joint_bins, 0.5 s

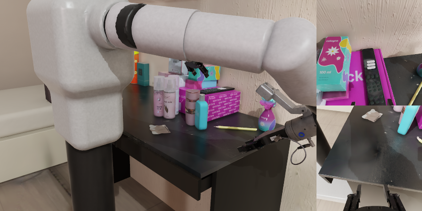R joints 72 69 -105 -69 55 -31 76, 359 -282 54, -11 80 -59, 99 14 1, 43. L joints -71 33 68 -103 -127 32 79, 538 83 196, 63 -7 -77, -10 -99 1, 66. Camera -311 -697 411, 60 74 -30, 78 -63 0

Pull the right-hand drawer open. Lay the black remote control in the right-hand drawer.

116 155 112 97 116 114 97 154 109 116 153 155 121 118 115 239
